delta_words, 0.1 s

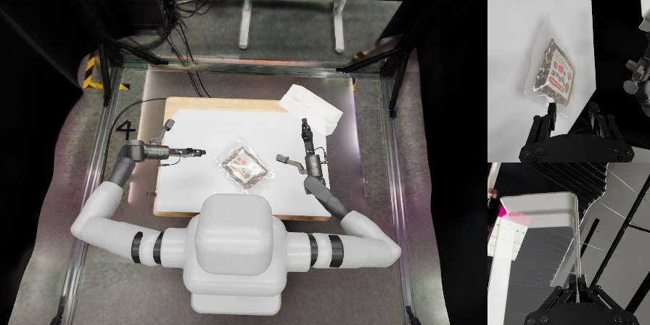R 247 1022 507, -18 -34 92, -45 -81 -39, 3. L -164 1177 424, 90 42 12, 44 -89 -13, 43. Camera 1309, 1 95 31, 100 -1 0

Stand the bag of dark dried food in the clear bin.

R left 2 up 4 tipaway 6 cw 2 tipright 6 close 3 L left 5 down 28 tipnear 1 open 1
